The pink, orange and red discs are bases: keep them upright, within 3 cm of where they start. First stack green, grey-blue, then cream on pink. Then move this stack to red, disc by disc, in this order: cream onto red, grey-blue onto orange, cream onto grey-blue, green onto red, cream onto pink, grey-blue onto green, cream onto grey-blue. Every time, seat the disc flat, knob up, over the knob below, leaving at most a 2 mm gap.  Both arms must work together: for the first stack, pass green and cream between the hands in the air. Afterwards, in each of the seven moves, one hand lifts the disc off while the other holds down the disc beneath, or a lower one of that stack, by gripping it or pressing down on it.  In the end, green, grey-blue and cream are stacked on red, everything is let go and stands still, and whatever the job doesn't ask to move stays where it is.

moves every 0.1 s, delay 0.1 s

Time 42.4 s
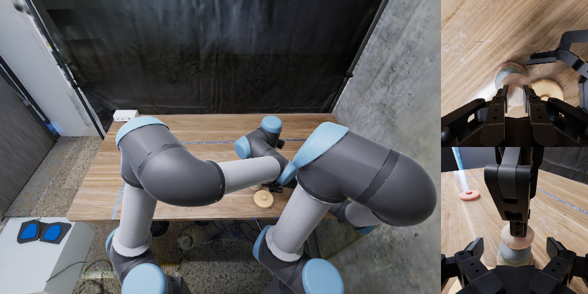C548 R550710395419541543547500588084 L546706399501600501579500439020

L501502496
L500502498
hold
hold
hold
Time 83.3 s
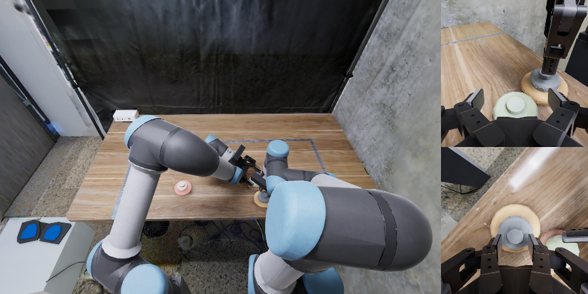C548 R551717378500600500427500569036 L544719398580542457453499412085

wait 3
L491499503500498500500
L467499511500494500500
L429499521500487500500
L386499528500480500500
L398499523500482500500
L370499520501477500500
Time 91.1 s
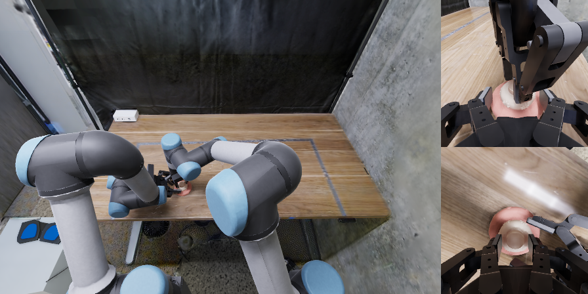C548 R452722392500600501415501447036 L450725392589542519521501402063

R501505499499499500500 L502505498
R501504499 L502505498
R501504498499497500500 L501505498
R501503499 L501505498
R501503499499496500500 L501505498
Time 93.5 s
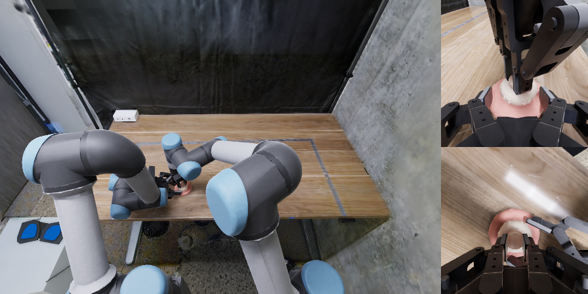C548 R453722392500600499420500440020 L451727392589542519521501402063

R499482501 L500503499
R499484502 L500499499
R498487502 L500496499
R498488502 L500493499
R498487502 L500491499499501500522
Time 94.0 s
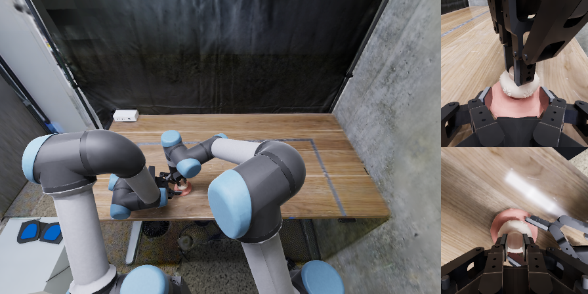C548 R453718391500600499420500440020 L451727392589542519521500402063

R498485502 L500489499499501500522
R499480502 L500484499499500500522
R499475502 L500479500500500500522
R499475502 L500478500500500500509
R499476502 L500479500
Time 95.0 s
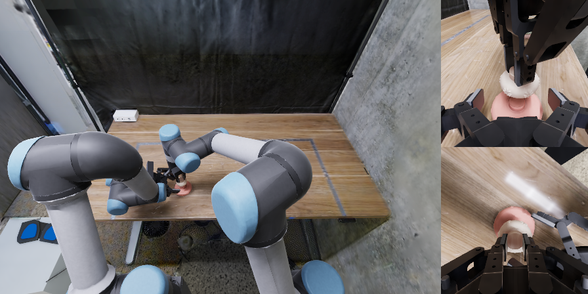C548 R453711392500600499420500440020 L451720392589542518520500402085

R499495501 L500498499
R499496501 L500498499
R499498501
hold
hold
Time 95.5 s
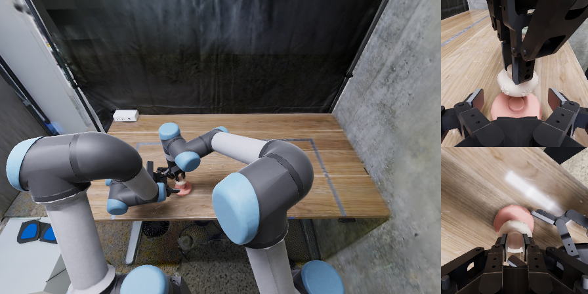C548 R452709392500600500420500441020 L451719392589542518520500402085

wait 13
R510500503
R535498510
R573495517500502500490
R616491521
R602491517
R630491511501503500490
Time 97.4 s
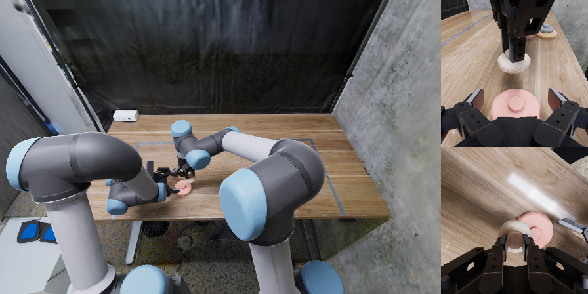C548 R467709396500600499419500441020 L451719392589542518520500402085

R650493499501503500490
R624494496
R639498481501503500490
R601499482
R613503468501503500490
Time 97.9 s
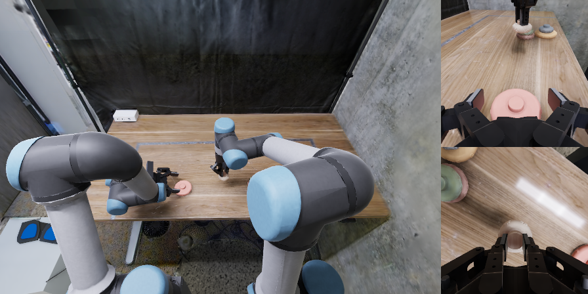C548 R507708397500600499417500444020 L451719392589542518520500402085

R616507455
R592506461
R589509453501502500490
R574510454
R559509459500502500490
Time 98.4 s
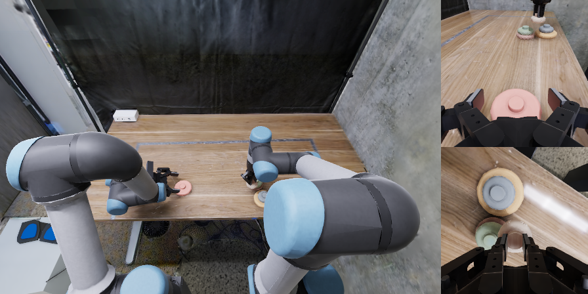C548 R538710387500600500416500446020 L451719392589542518520500402085

R540506470
R524504481
R512501490
R506500495
R502499498
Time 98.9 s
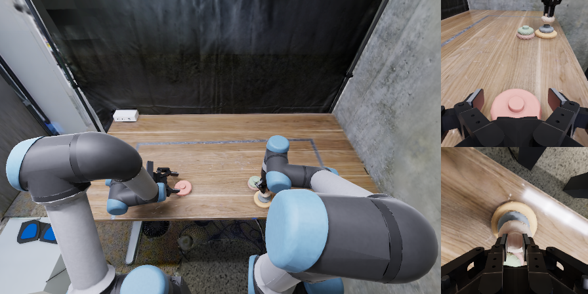C548 R550712378500600499415499447020 L451719392589542518520500402085

R501498499
hold
hold
hold
L507501504500502500500
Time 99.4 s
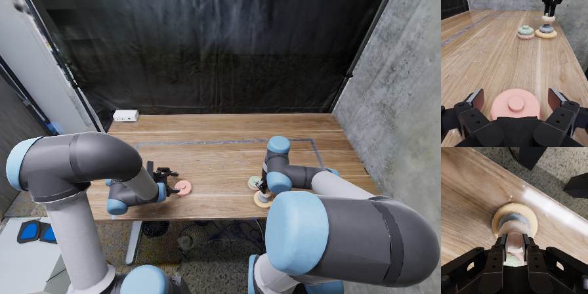C548 R551712378500600500415500447020 L451719392589542518520500402085

L528502515500506501500
L561505528500513501500
L602507539500520501500
L641510542500527501500
L621509532500523500500
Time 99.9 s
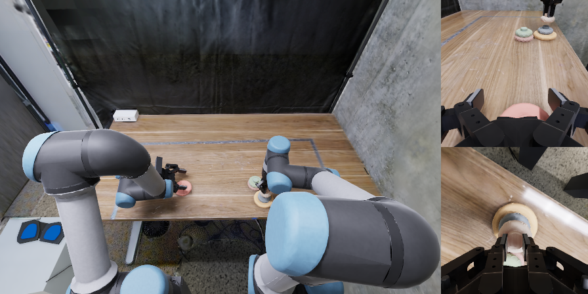C548 R551712378500600500415500447020 L463720398590542510512500401085

L644510523500526500500
L608508512500519500500
L629509503500521500500
L641510493500523500500
L615508491500518500500
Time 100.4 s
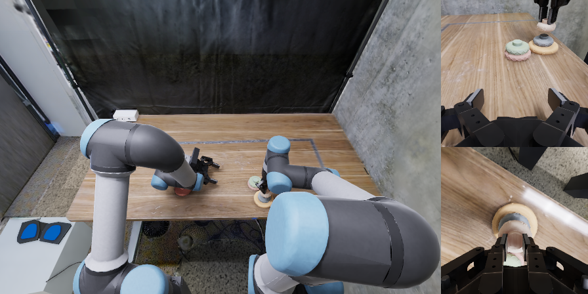C548 R551712378500600500415500447020 L501722406590542489487500401085

L613508484500518500500
L589507483500514500500
L563506486500510500500
L540504490500506500500
L522503493500504500500
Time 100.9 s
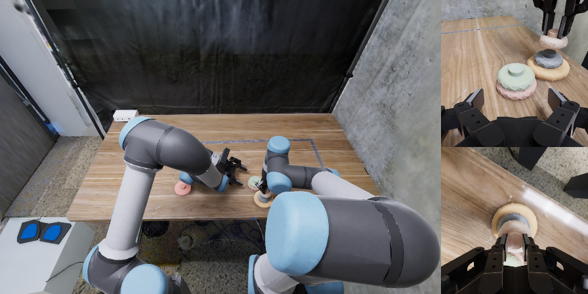C548 R550712378500600500415500447020 L532724403587542474471500404085

L512502496
L506502497
L504501498
L502501498
hold
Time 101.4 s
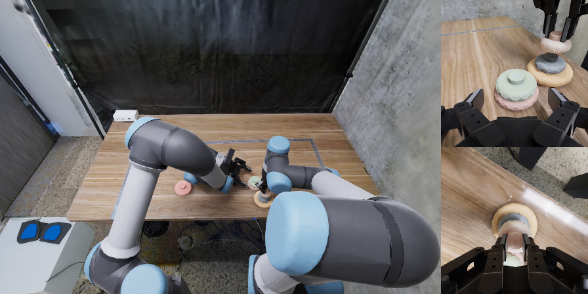C548 R550712378500600500415500447020 L536725402586542472469500405085

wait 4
R501504500
R501508501
R501511501
R501513500
R501513499
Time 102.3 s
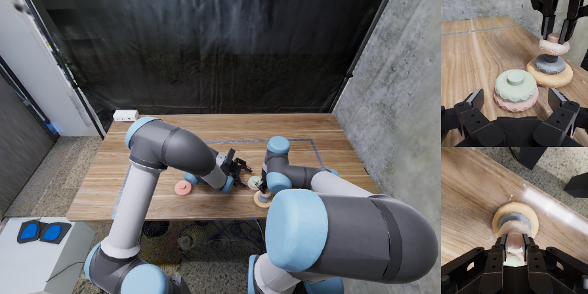C548 R551713379500600500415500447020 L536725401586542471468500405085

R500513498
R500512498
R500511498
R500509498500502500490
R500508498500503500490
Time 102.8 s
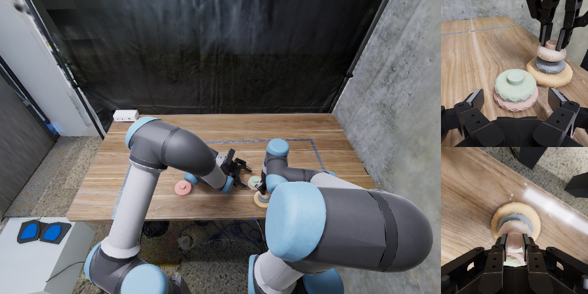C548 R551716379500600500415500447020 L536725401586542471468500405085

R500507498500504500490
R500506498500505500490
R500505497500506500517
R500504497499506500517
R500503497499505500517
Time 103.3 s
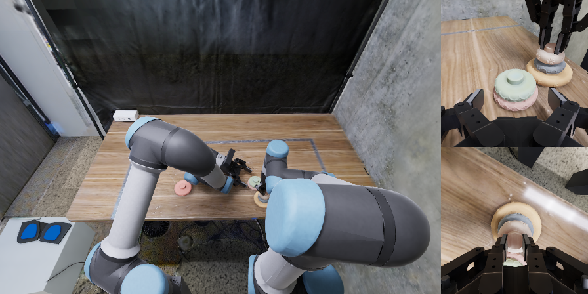C548 R551717379500600501413500451020 L536725401586542471468500405085

R500502497499503500517
R500499498499502500516
R500496498
R500491498
R501485499
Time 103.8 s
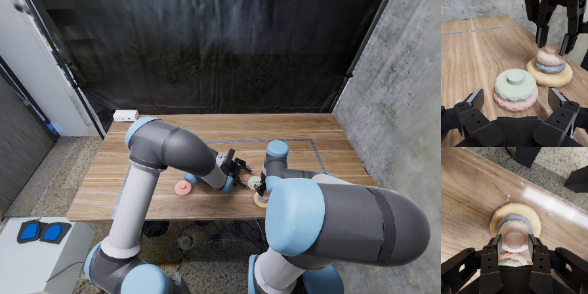C548 R551718378500600500411500454036 L536725401586542471468500405085

R501484499
R501484500
R501488500
R501491500
R501495500
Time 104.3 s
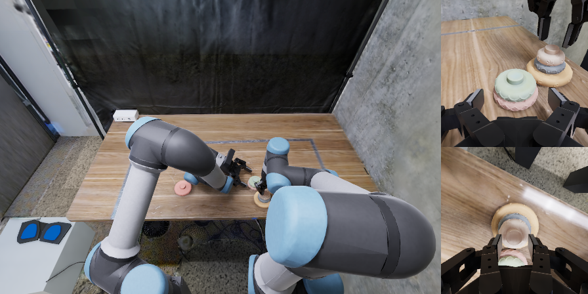C548 R550714378500600499411500454036 L536725401586542471468500405085

R501496500
R501498500
R501498500
hold
hold
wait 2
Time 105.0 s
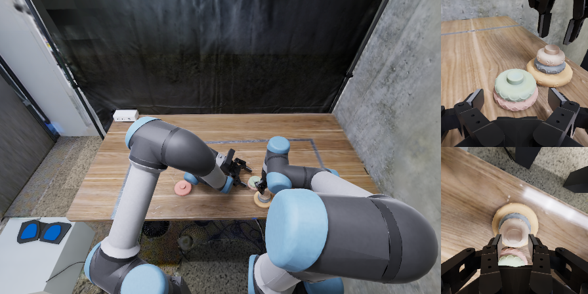C548 R551713378500600500411500454036 L536725401586542471468500405085

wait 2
R496502513500502500500
R486507541500505500500
R475514569500509500500
R470519575500510500500
R475517560500508500500
R482514540500505500500
R489509522
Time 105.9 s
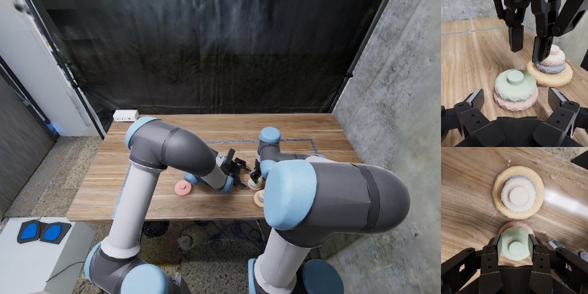C548 R545715395500600500408500461036 L536725401586542471468500405085

R493506510
R496504505
R497503502
R498503500
R498502500
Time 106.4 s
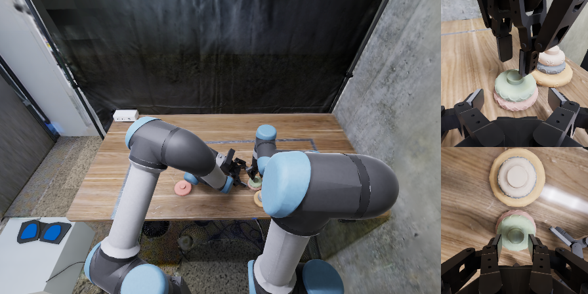C548 R543717399500600500407500463036 L536725401586542471468500405085

hold
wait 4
L504503499
L506505498
L509507498
L510509497
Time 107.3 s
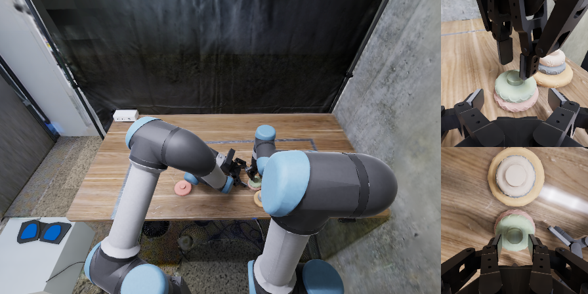C548 R543717399500600500407500462036 L536725401586542472468500405085

L509509497
L509509497
L508509497
L508509497
L508509497
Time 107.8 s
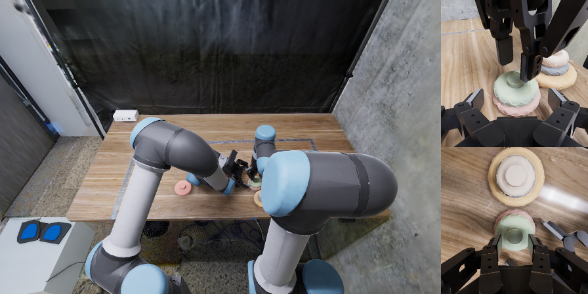C548 R543717399500600500407500462036 L539726400586542472469500405085

L508509497
L507508497
L506507498
L505507498
L505506498
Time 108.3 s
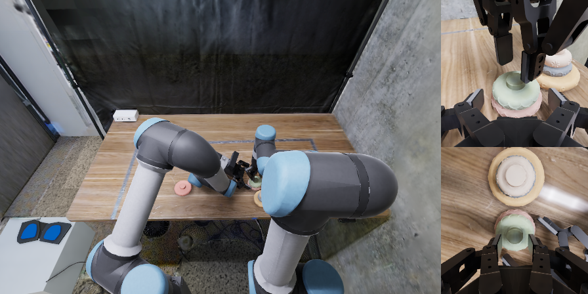C548 R543717399500600500407500462036 L541728400586542472469500405085

L505506498
L505506498
L504506498
L504506498
L504506498
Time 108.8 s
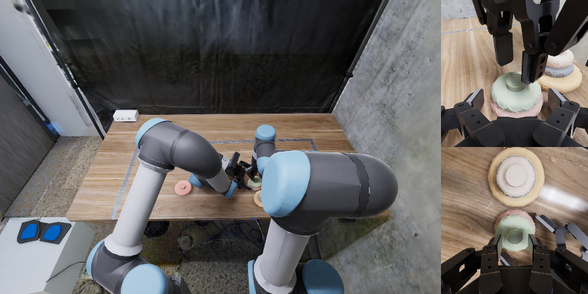C548 R543717399500600500407500462036 L542728399586542472469500405085

L504506499
L504506499
L504506499
L504506498
L504505498
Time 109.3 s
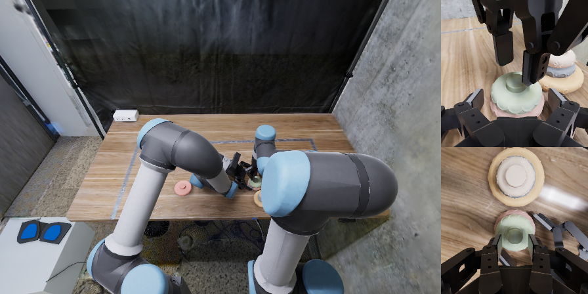C548 R543717399500600500407500462036 L543729399586542472469500405085

L504505498
L504505498
L504505498
L503505499
L502504499
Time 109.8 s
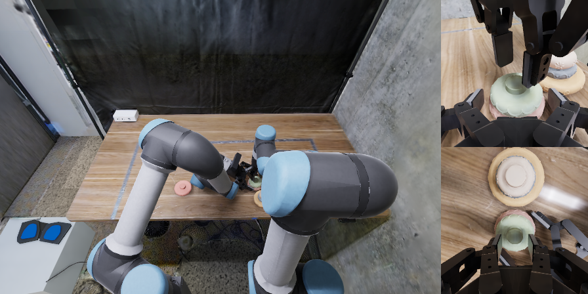C548 R543717399500600500407500462036 L544729399586542472469500405085

R500500500500499500500 L501504499
R500500500500497500500 L501504499
R500500500500496500500 L501504499
R500500500500495500500 L501503500
R500500500500494500500 L500502500500500500484
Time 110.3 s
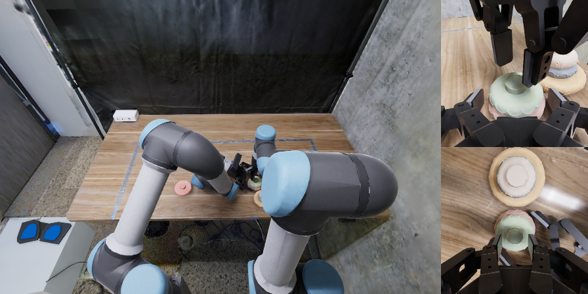C548 R543717399500600500408500461036 L544730399586542471468500405085

R500500500500494500500 L500501500500500500484
R500500500500495500500 L500500500500500500484
R500500500500497500500
hold
hold
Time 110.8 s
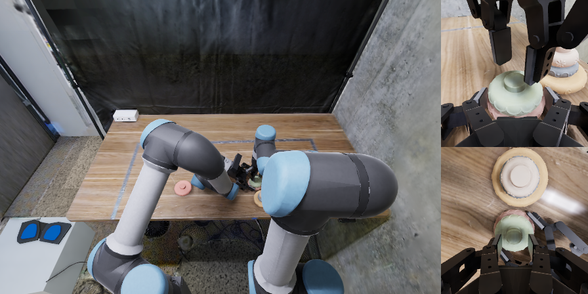C548 R543717399500600500410500456036 L544731399586542471468500405072

hold
R501506500
R501512501
R501512501
R501515501
R500517501
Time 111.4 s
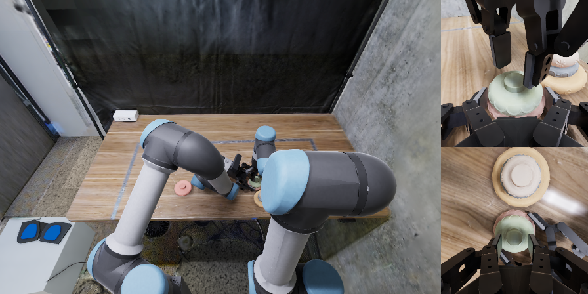C548 R543719399500600500410500456036 L544731399586542471468500405072

R500516501
R500515500
R500511500500502500500
R500508500500503500500
R500505500500505500500
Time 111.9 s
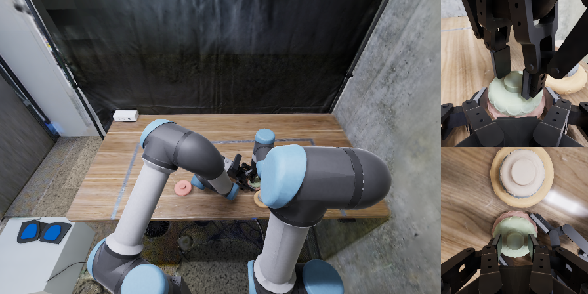C548 R543723399500600500410500456036 L544731399586542471468500405072

R500503500500506500500
R500502500500506500463
R500501500500506500463
R500501500499505500463
R500501500499503500490
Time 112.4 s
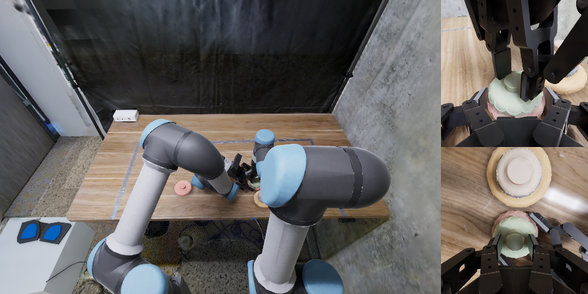C548 R543723399500600501408500461032 L544731399586542471468500405072

R500498500499502500472
R500495500500501500480
R500491500500501500480
R500487500500501500480
R500484500
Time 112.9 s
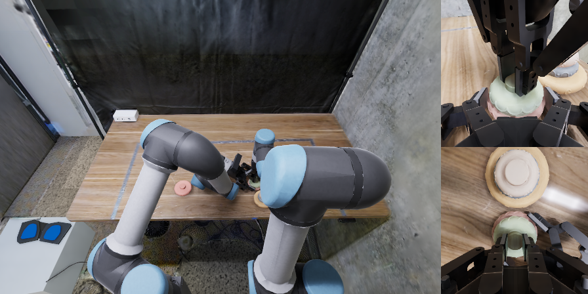C548 R543722399500600500407500462020 L544731399586542471468500405072

R500483501
R500485502
R500486502 L500499500500500500513
R500488503 L500499500500500500513
R500487503 L500496500500500500513
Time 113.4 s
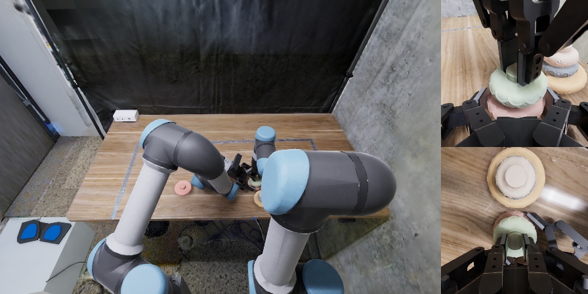C548 R543719398500600499407500463020 L544731399586542471468500405072

R500486503 L500492500500500500513
R500481503 L500485500
R500476503 L500479500
R500476502 L500477500
R500477502 L499478500
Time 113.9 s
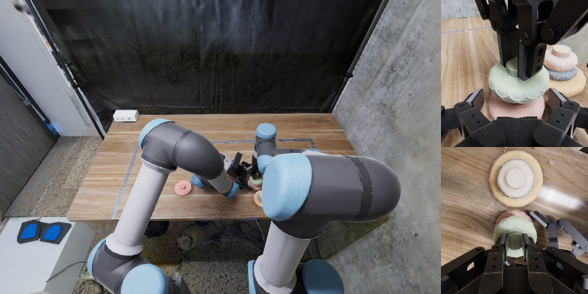C548 R543714399500600499407500463020 L545728399586542471468500405085

R500483502 L499484499
R500488502 L499489499
R500492503 L499493499
R500495503 L499495499
R500496503 L499497499
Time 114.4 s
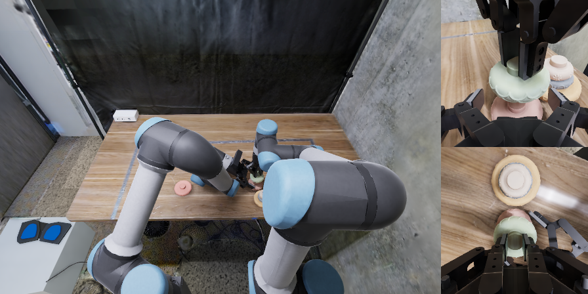C548 R543710399500600499407500463020 L545724399586542471468500405085

R500498502 L499497499
hold
hold
hold
hold
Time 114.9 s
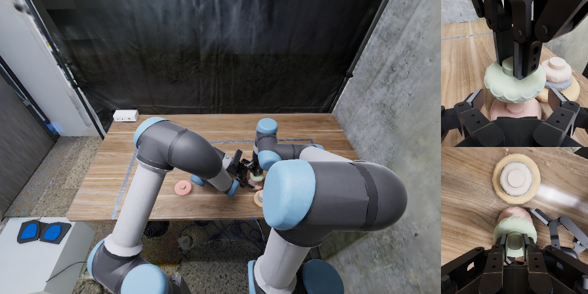C548 R543709399500600500407500463020 L544723398586542471468500405085

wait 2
L495501504500498501500
L481503511500492504500
L459504523500483508500
L431504536500472512500
L401503547500461515500
L371499553500449516500
L392498543500458513500
